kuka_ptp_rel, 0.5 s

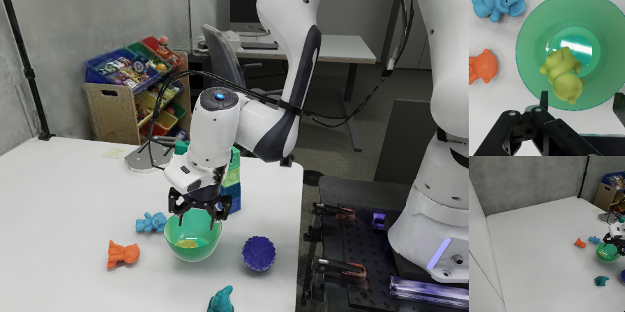R joints -38 32 30 -135 -81 162 -35, 502 1 134, 21 -9 -97, -96 -20 -19, 70. Camera 300 554 657, 17 -85 -50, -98 -19 0

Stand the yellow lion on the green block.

PTP_REL {A1 0.13, A2 -0.25, A3 -0.12, A4 -0.13, A5 0.51, A6 0.18, A7 -0.31}
GRIP(69.6)
